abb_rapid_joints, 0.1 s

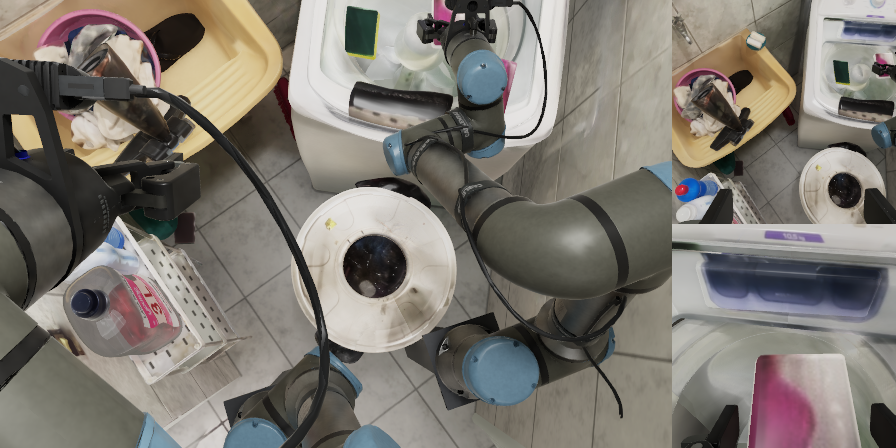R joints -87 -113 -118 7 75 14, 679 -388 951, 72 -24 -65, -31 -95 2, 88. L joints -64 -78 -41 -130 71 42, 358 151 1530, 46 -16 -87, -34 -94 0, 87. Camera 184 20 1970, 15 -5 -99, -31 -95 0
T_ROB_R: MoveAbsJ [-86.8,-112.9,-117.8,6.7,74.8,13.5], vmax, fine, tool0;
T_ROB_R: g_MoveTo 87.6;
T_ROB_L: MoveAbsJ [-63.8,-78.2,-40.8,-130.0,71.1,42.5], vmax, fine, tool0;
T_ROB_L: g_MoveTo 87.0;

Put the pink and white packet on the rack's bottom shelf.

T_ROB_R: MoveAbsJ [-87.1,-114.4,-117.0,7.2,75.0,13.3], vmax, fine, tool0;
